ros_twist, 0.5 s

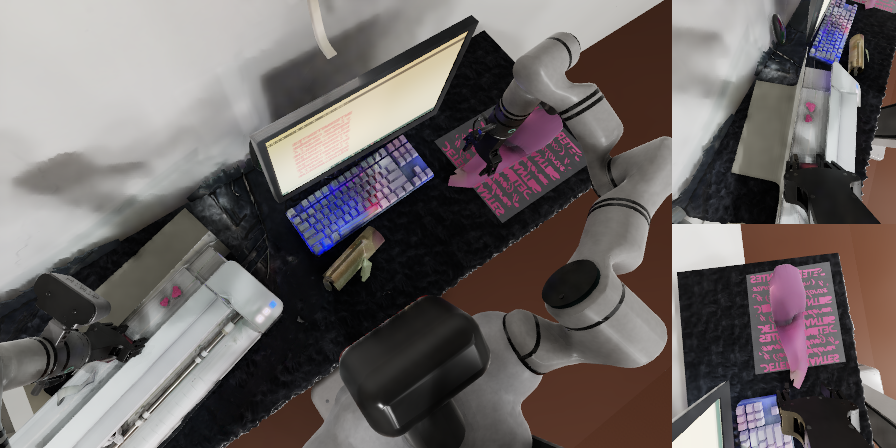R 295 -440 113, 0 1 -100, -99 12 0, 63. L 355 344 176, 8 -18 -98, -91 -42 0, 39. Camera 127 49 934, 25 -17 -95, -55 -83 0

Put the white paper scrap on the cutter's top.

right_twist: {linear: {x: 0.000, y: 0.000, z: 0.000}, angular: {x: 0.00, y: 0.00, z: 0.00}}
right_gripper: {position: 0.064}
left_twist: {linear: {x: -0.018, y: -0.001, z: 0.076}, angular: {x: -0.02, y: 0.02, z: 0.09}}
left_gripper: {position: 0.038}
